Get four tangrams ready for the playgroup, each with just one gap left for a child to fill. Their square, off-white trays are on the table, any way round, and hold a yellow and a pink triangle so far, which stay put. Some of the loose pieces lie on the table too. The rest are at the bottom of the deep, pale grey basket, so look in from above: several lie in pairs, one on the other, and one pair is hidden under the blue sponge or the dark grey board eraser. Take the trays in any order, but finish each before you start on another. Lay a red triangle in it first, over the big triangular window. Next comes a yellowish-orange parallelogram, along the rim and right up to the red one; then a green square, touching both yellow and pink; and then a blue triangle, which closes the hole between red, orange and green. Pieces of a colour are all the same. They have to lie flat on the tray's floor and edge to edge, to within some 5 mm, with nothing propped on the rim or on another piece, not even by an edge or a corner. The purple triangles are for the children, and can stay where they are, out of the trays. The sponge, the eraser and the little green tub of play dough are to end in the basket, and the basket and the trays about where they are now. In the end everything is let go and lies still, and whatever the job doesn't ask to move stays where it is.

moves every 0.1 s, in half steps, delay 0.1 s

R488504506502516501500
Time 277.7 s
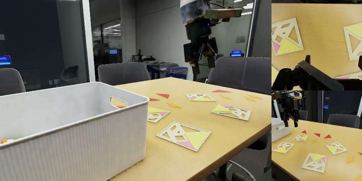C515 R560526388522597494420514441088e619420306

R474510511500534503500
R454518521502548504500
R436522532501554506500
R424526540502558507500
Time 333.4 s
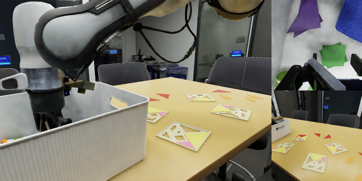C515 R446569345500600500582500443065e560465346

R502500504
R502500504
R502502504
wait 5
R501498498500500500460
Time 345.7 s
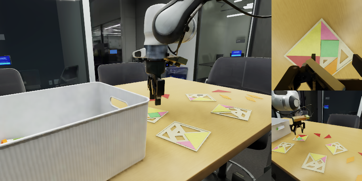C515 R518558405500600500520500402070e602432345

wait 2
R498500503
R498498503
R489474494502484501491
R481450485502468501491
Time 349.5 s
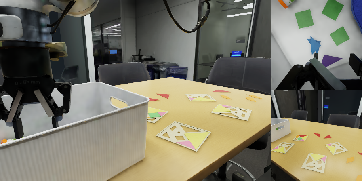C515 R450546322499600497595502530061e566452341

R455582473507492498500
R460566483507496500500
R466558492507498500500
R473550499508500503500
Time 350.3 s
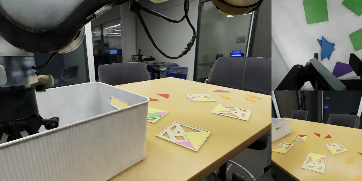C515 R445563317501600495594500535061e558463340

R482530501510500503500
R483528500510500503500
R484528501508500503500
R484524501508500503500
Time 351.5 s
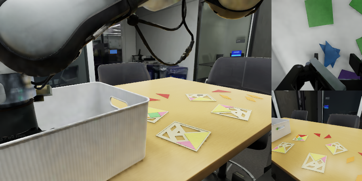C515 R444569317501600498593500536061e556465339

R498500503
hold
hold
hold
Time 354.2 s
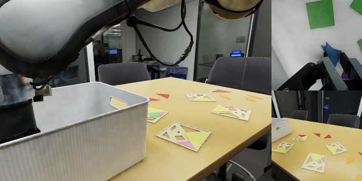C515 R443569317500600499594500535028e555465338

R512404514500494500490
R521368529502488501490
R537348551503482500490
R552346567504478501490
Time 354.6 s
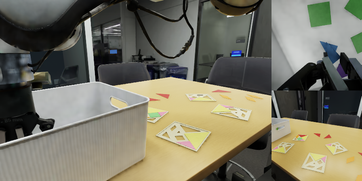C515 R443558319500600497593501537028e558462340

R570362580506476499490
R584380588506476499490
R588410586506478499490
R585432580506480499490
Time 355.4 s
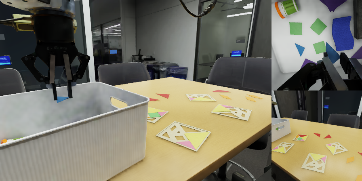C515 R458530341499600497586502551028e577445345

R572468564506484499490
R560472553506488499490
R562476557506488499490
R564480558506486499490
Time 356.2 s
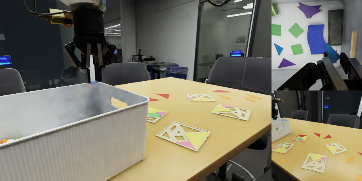C515 R472524359500600497580501561028e590438347

R568494566504484501490e548460463
R555494554506488502490e538464463
R555498557508488503490
R557504561509488502490
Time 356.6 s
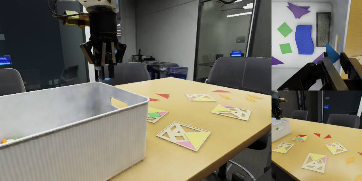C515 R479524368501600496576502565028e595435346

R564508571507486500490
R552506557506490502490
R552512557505490504490
R554518558505488504490
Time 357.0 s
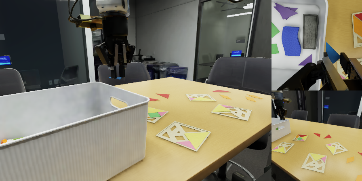C515 R486525377501600497572501569028e599433346

R560522566506486502490e537488498
R549516552506488502490e533492503
R547524553506488502490
R543536555506486502490
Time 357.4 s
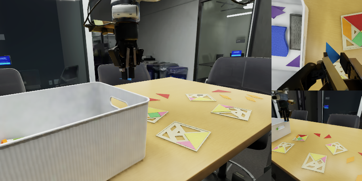C515 R494528385501600497569502572028e603433347

R546548562506484502490
R534542548505486504490e531516539
R531550549505486504490e536526552
R529560547502486504490
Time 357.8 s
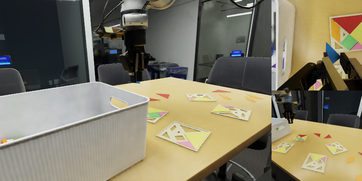C515 R500532393502600498566500575028e606433349

R530572550502484504490
R521558539501488506490
R517566533502486504490e531544561
R517574533502486504490e530552566
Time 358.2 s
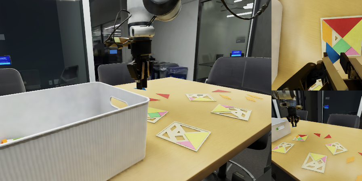C515 R505540399501600498562500578028e610437357

R517588530502484504490
R510572520499490504490
R503574512499494504490e522554557
R500570510502496504490e517552550
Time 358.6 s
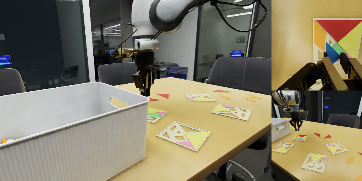C515 R509551404502600499557500582028e614445366

R500568507
R499564502
R497556500
R499546502e511536528
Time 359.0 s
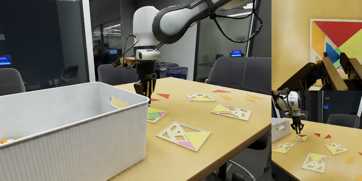C515 R509559406501600498555501583028e616451372

R499538502e509536527
R497534500
R498530496
R500526497
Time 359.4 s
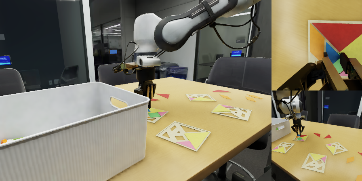C515 R509564406501600499555501583028e617455375

R498524499e508528519
R500524500e508528519
R501520498
R501516498
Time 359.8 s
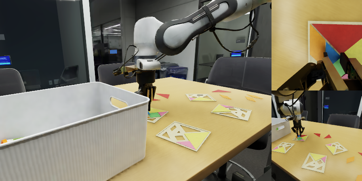C515 R509567406500600499555500583028e617458377

R501510498
R501504498
hold
hold
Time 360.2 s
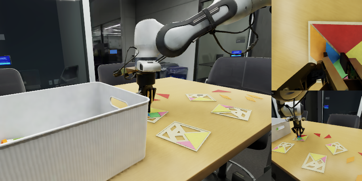C515 R509568406499600499555502583028e618460378

R503504500
R502504497
R502504497
R501504496
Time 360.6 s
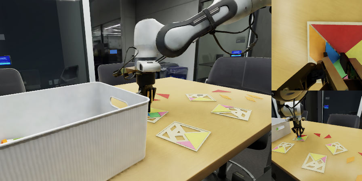C515 R509568406500600500556500583028e618460378

R502502497
hold
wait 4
R502498501500500500514
R502498501500500500509
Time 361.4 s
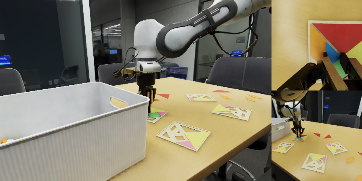C515 R509569406500600500556500583028e618460379

R502498501500500500509
R502498501e508514509
R500498500500500500482e510516510
R500500500500500500482
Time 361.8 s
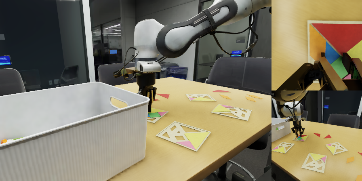C515 R510569406500600500556500583036e618461379

R497504498497500500484
R497506498497500500494
R497490498497500500540
R497472500499500502540e514510505
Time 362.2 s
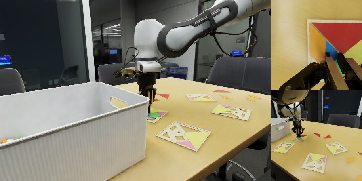C515 R510569406500600500556500583019e619462379

R498442503500500500540e517498498
R498420506500500500540
R498436506500500500540
R496460505500500500540
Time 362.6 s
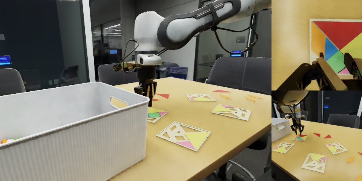C515 R510561406500600500555500583047e622462380

R499486502498500499533
R500496500497500498525
R500498500497500498517
R498498499497500498508
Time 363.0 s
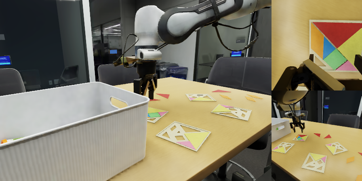C515 R509558406499600501555500583077e623461379

hold
hold
hold
hold
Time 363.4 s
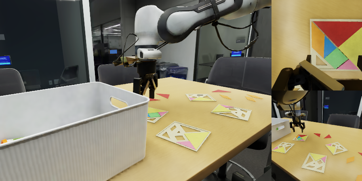C515 R510558406499600499556501583085e623461379

hold
hold
R502500504
R505498504
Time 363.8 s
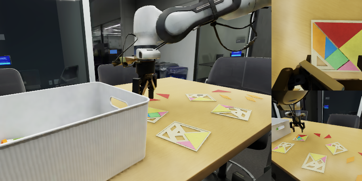C515 R509558405500600498556502583085e622461379

R505498504
R504498501
hold
hold
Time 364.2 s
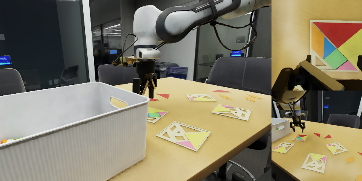C515 R509558406500600499555501583085e622461379

hold
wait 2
R505502504500516500500
R507502510500534500500
R512502524502548501500
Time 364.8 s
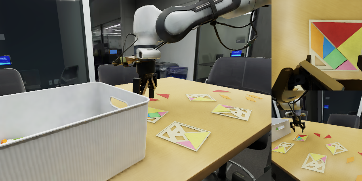C515 R509558406501600499556500583085e622460379

R512498534502556501500
R511496541502560504500
R512496544502562504500
R513496545502564504500
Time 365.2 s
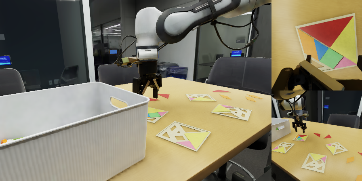C515 R512558410502600499576499565085e622459378

R512498544502564504500
R512498544502564504500
R512500544502564504500
R512500544502562504500
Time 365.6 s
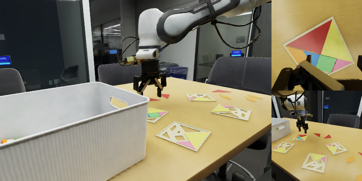C515 R515558416502600499591499541085e622458377

R510500543502562504500
R511500541502562504500
R511502541502564504500
R511502541502564504500
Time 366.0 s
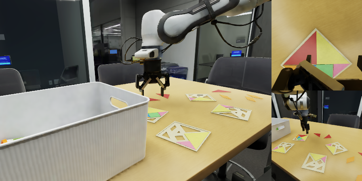C515 R518558422502600499599499516085e622457377

R511504541502562504500e490490493
R510504540502562504500e489490494
R509504542502562501500
R509504542503562500500
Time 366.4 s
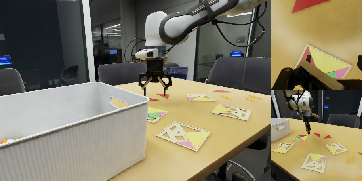C515 R521558428500600499599499483085e622456376

R505506539502562501500
R505508539502562501500
R505510539502562501500
R507510540502562501500
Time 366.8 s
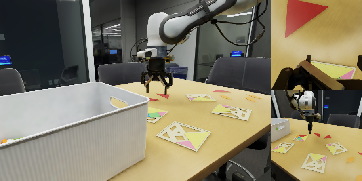C515 R524558434501600499591499459085e621455375

R505512539502562501500
R507512538502562501500
R507514538502562501500
R508514539502562501500
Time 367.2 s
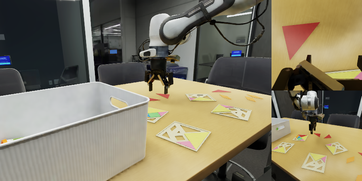C515 R526558441500600499573499431085e620455375

R508516539500562500500
R509516537500562500500
R508518536500562500500e479508504
R508520536500562500500
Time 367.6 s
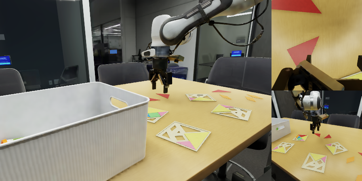C515 R529558446500600500553500415085e618455375

R509520537500562500500
R511520536500562500500
R511522536500562500500
R511526536500562500500
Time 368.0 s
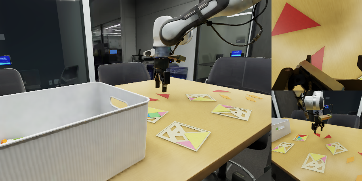C515 R532559453500600500523500403085e616456375

R511528536500560500500
R509530534498560499500
R510534533497562500500
R507536533497562500500
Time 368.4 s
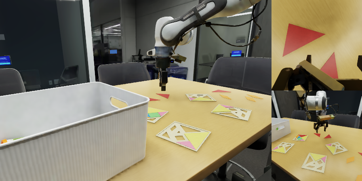C515 R534558458500600501498501400085e615456376

R509540532497562500500
R507544533497562500500
R507548533496562499500
R506552535494562501500
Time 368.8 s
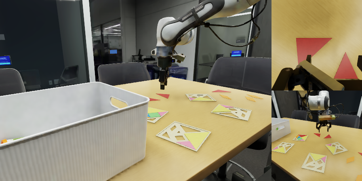C515 R537558464500600502465502406085e613457376

R505556534494562501500
R506558532494562501500e475548523
R507562530493562500500
R507564530493562500500
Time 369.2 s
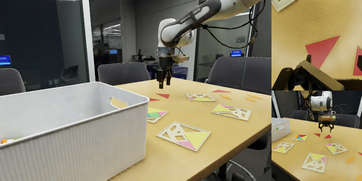C515 R540559470500600503440502420085e611460377

R507566530493562500500
R504562518493544500500
R505566514493542500500
R506566509491540498500
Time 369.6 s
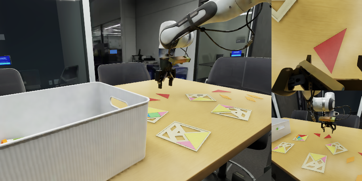C515 R541561475499600503422501438085e608462379

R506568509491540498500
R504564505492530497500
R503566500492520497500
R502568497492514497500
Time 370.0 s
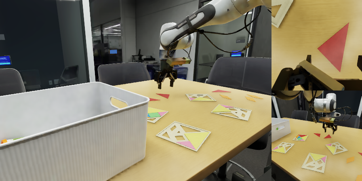C515 R542563478499600503413501450085e608465380

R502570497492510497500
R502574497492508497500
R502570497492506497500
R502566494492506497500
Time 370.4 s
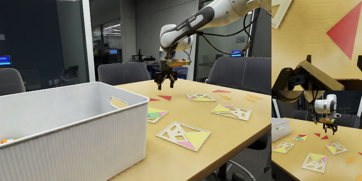C515 R542565479499600503412501452085e607466380

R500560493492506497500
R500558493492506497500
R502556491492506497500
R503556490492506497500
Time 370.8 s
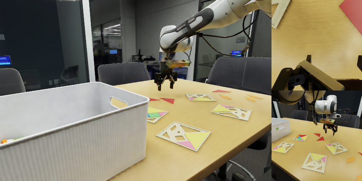C515 R542566479499600503412500452085e607468381

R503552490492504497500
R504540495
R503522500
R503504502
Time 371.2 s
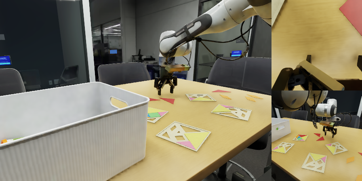C515 R542572478499600499411499454085e606471382

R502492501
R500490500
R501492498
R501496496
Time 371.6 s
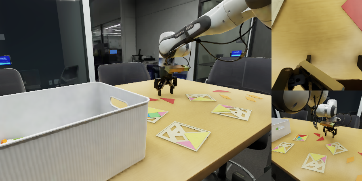C515 R542573479500600499411500454085e606472383

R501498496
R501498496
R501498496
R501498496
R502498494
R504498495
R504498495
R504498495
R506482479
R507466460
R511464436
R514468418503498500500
